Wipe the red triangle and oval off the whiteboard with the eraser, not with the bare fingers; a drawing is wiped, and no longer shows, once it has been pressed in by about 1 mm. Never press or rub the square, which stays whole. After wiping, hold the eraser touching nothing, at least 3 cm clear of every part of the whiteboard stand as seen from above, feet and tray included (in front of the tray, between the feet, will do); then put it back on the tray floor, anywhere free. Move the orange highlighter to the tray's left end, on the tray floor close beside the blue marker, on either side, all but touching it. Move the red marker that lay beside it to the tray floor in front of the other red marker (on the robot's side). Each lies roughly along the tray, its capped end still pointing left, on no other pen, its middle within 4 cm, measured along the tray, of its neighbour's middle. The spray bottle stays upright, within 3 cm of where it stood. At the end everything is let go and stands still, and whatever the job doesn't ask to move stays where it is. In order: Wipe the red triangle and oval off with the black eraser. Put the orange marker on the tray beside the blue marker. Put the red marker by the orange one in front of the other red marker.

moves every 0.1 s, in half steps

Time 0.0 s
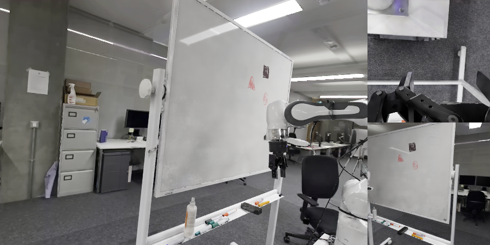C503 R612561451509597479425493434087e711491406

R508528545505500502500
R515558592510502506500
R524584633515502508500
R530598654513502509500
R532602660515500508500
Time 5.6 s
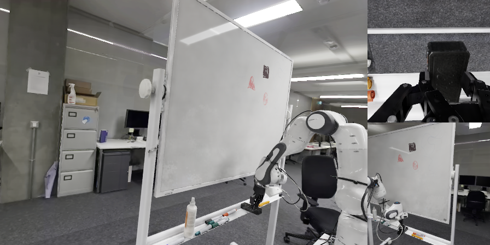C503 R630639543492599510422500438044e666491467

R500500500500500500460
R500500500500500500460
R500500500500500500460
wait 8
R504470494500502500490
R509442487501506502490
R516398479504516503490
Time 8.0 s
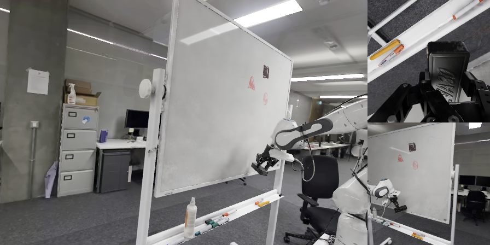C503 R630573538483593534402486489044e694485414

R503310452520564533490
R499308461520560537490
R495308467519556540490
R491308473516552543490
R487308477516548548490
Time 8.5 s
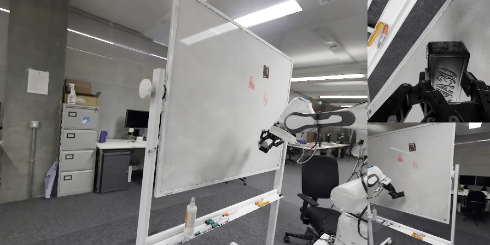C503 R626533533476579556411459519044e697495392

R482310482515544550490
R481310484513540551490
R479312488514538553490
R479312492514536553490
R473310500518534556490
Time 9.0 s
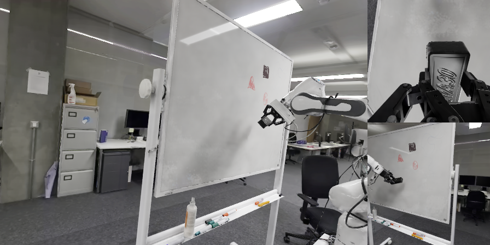C503 R621496530467561572434430529044e694499386

R469308506521530558490
R464308513523526562490
R462308518524520564490
R459314526526516563490
R459322535527514560490
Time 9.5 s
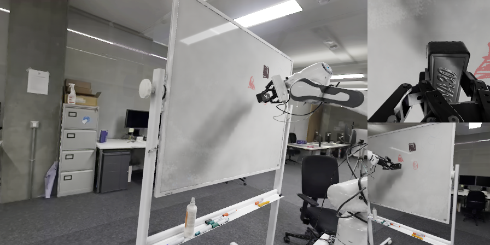C503 R613460531459532586468407519044e687498386

R458340542524510555490
R458356547523508549490
R462384549520506541490
R464404550516504534490
R469432546510502526490
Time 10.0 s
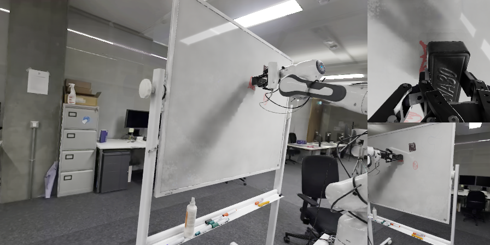C503 R606440537458508590490401505044e679494393

R473448542508500521490
R479462535502500514490
R481472529501500511490
R483478526500500509490
R483482524500500509490
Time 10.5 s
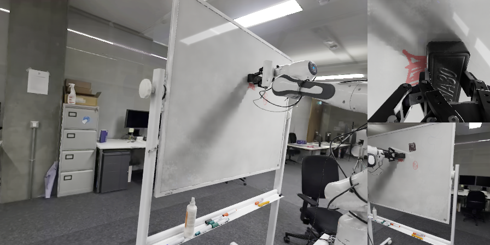C503 R601435544457503590495400501044e675491400

R488484517500500509490
R493484512499500507490
R494484510499500507490
R494484510499500507490
R494486510499500507490
R494486510499500507490
R494486510499500507490
R494486510499500507490
R495512509499500507490
R495538509499500507490
R495562509499500507490
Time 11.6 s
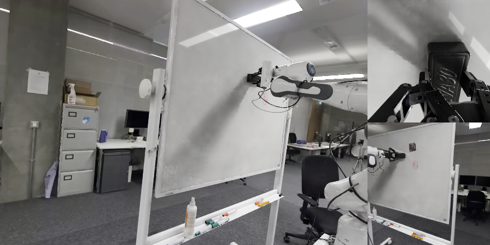C503 R601435545458500591497400499044e674491401

R497588508496500506490
R512602516493498503490
R524606526490498503490
R553592546489498501490
R580574561489498501490
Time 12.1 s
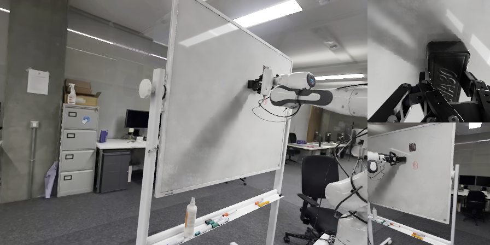C503 R606445548458499591499400498044e677491400

R600554579491498500490
R608532586494496501490
R601516589
R592510589
R579506586
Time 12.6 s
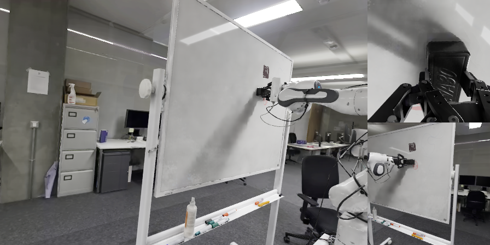C503 R627451564459503591498400502044e690486409

R570500586
R557508572
R546520562
R526546545
R508566531
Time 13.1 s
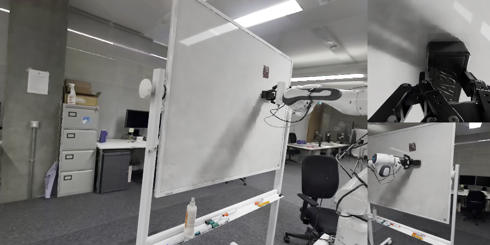C503 R639453574459501591499400500044e699485418

R498588519
R494608510
R496616497494496501490
R499616485493494499490
R507604468493494499490
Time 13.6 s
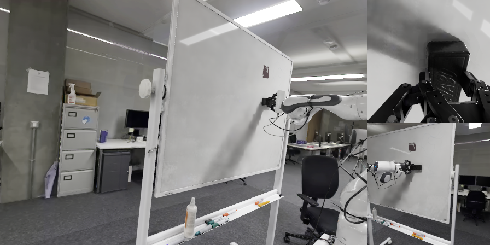C503 R641466576460500591499400499044e705485421

R518586454493494499490
R519554456496494500490
R515530462496494502490
R509516473499494503490
R505514482499494503490
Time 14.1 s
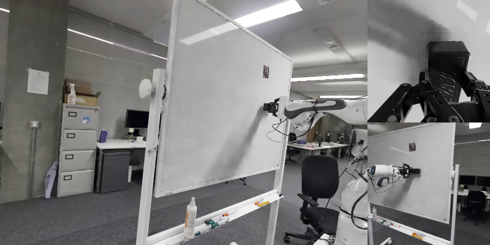C503 R644473571459501591498400501044e710487418

R501514488
R497514490
R498510492
R498504492
R500500496
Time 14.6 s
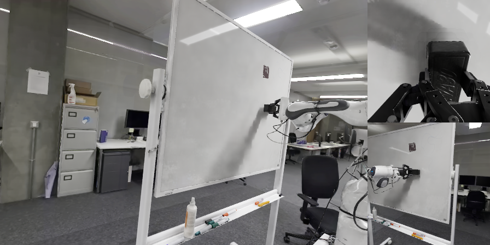C503 R644475570457502590499400502044e713488418

hold
hold
hold
hold
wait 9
R521538499483502488490
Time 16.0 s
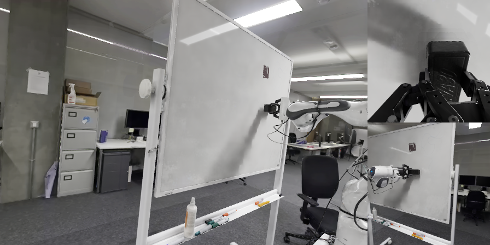C503 R644476570457502590498400502044e713488417

R545574492469502477490
R566606486457502465490
R579618475452502461490
R579624466451500459490
R578628463451498459490
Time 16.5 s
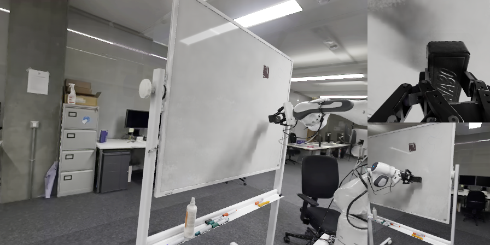C503 R655492570461530587481405525044e705489407

R576636468452498461490
R575640475452498461490
R575650484455498462490
R575656495455498462490
R579668507456498464490
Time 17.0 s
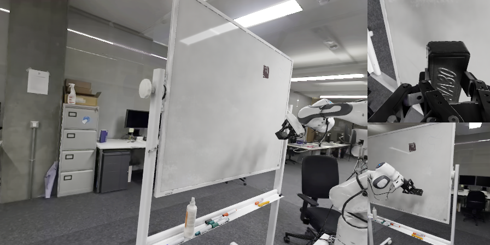C503 R671521567473565571459426553044e698488406

R581674517456498464490
R584678522459498464490
R585680524459496464490
R582680527459496466490
R580678528461496470490
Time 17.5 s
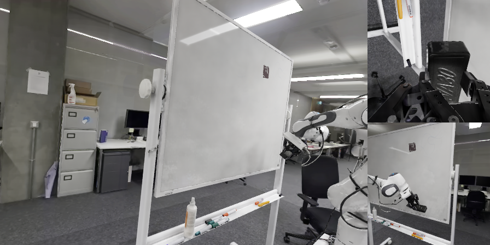C503 R685551570488583554447449567044e692484418

R576678533465496473490
R572674539468496475490
R567674548474496477490
R564676554477496480490
R558674556481496483490
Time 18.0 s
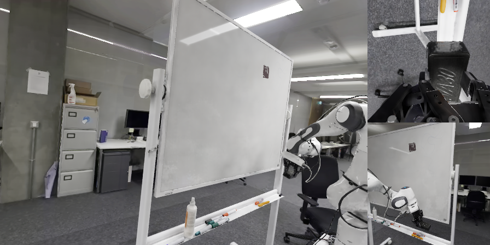C503 R698588575502594534440474576044e688483445

R555674555481496484490
R549662552484496485490
R546654549487498486490
R532632540490498489490
R525616533492498493490
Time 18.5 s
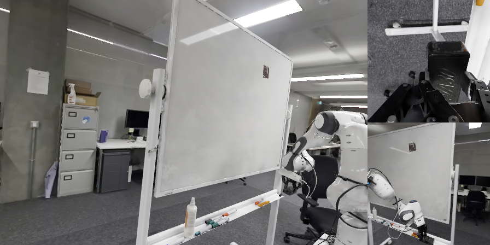C503 R705616580509596526438485577044e685489469

R514572524
R509536518
R505508515
R503492512
R502490508
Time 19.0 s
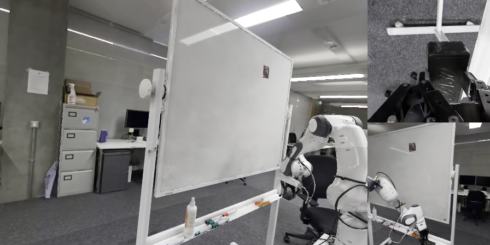C503 R706626583512596524437489577044e684494478

R502492504
R501494502
hold
hold
R496498497
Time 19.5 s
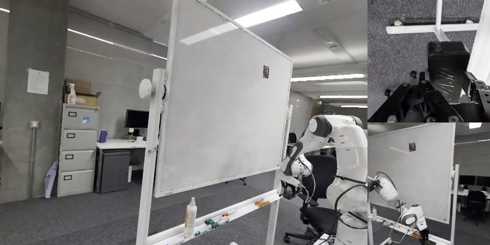C503 R707625584512596524438488577044e685494478

R496500495
R496500495
R496500495
R498498496
R498498496
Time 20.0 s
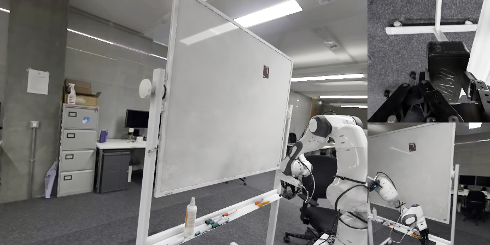C503 R707625584511596524437488577044e685494478

R500498496
R500498496
hold
hold
hold
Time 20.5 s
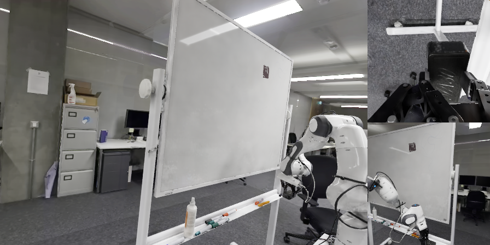C503 R707625583511596524437488577044e685494478

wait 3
R477512526503500501490
R453520556506502504490
R435530582507504505490
R429542601509504505490
R434554603508506503490
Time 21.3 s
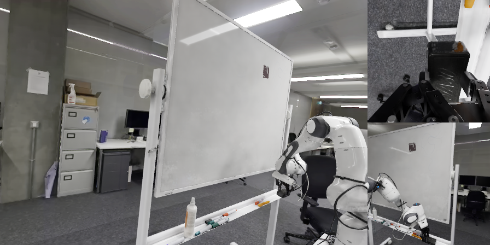C503 R699626589508596526437485576044e683495481

R441560599507506501490
R456562588507508501490
R465560579507506501490
R477556564506506499490
R483552553506506499490
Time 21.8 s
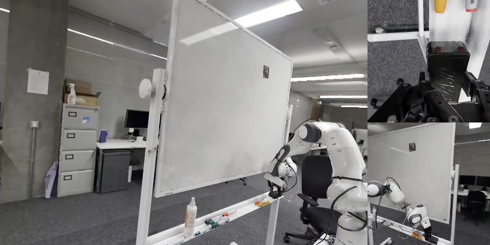C503 R690634600506596526438483577044e680504491

R489548541506506499490
R492544535506506499490
R494534529506504499490
R495524527506504499490
R496518524506504499490
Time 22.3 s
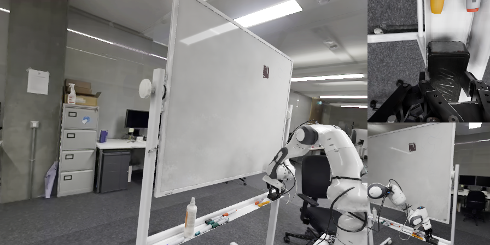C503 R689638602507596526438483577044e679507494

R495514522506504499490
R497514521506504499490
R496514520506504499490
R495514518505504497490
R497512512
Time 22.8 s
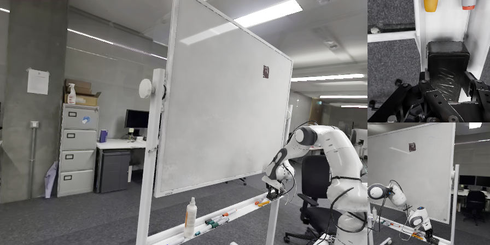C503 R689639604507596528440481577044e679508495

R500508509
R504504503
R506500499
R505500497
R505500497
